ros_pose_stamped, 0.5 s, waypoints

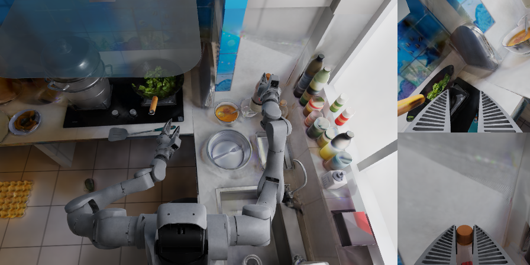R 749 -408 376, 93 -19 -31, -19 -98 1, 31. L 579 77 178, 94 -20 -27, -34 -65 -68, 51. Camera -92 -32 1322, 48 -2 -88, -1 -100 2
right_pose: {position: {x: 0.7486, y: -0.4084, z: 0.3762}, orientation: {x: 0.805, y: -0.076, z: 0.585, w: 0.061}}
right_gripper: {position: 0.0309}
left_pose: {position: {x: 0.5787, y: 0.0772, z: 0.1778}, orientation: {x: -0.701, y: 0.380, z: -0.578, w: 0.172}}
left_gripper: {position: 0.0513}

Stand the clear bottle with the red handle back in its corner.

right_pose: {position: {x: 0.7772, y: -0.4945, z: 0.3551}, orientation: {x: 0.777, y: -0.210, z: 0.572, w: 0.158}}
right_gripper: {position: 0.0000}
left_pose: {position: {x: 0.5744, y: 0.0939, z: 0.1382}, orientation: {x: -0.717, y: 0.327, z: -0.513, w: 0.340}}
left_gripper: {position: 0.0518}
